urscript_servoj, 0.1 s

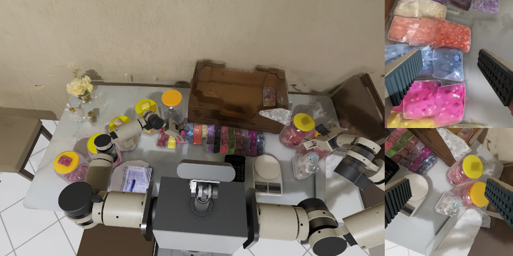R joints 66 42 158 112 104 -81 -157, 335 -437 461, 57 -1 -82, 50 -79 35, 76. L joints 5 85 -1 -55 -106 50 40, 512 82 55, 11 -63 -77, -99 -17 0, 59. Camera -172 32 1280, 52 2 -86, 8 -100 2
servoj([1.1470, 0.7350, 2.7502, 1.9619, 1.8155, -1.4154, -2.7446]) # right
rq_move(0) # right
servoj([0.0820, 1.4917, -0.0122, -0.9595, -1.8494, 0.8789, 0.6922]) # left
rq_move(56) # left

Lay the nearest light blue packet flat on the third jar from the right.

servoj([0.1023, 1.5136, -0.0148, -0.9064, -1.8654, 0.8805, 0.7453]) # left
rq_move(98) # left
